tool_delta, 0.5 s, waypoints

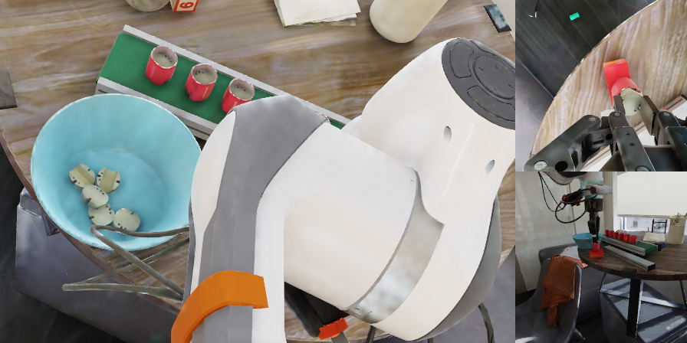R 226 626 237, -4 100 0, -58 -3 81, 24. Camera 711, 28 85 45, 95 -31 0

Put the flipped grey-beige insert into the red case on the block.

R498501502500500500476
